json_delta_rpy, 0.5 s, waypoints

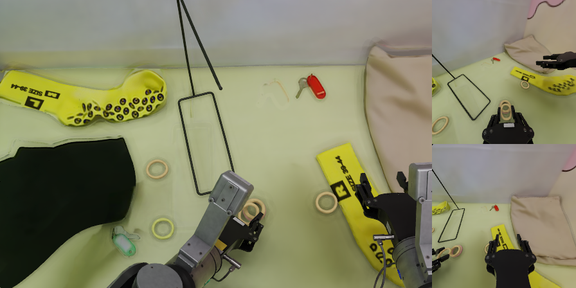R 403 -260 111, 85 3 -52, 4 -100 0, 51. L 366 -46 49, 60 -48 -64, -58 -81 5, 30. Camera 154 -5 851, 39 2 -92, 1 -100 -1

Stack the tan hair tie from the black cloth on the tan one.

{"right": {"position": {"x": -0.7, "y": 0.8, "z": 0.3}, "rotation": {"roll": 0.0, "pitch": 0.0, "yaw": -0.1}, "grip": 0.75}, "left": {"position": {"x": 14.6, "y": -10.9, "z": -5.4}, "rotation": {"roll": 0.1, "pitch": -0.1, "yaw": 0.6}}}
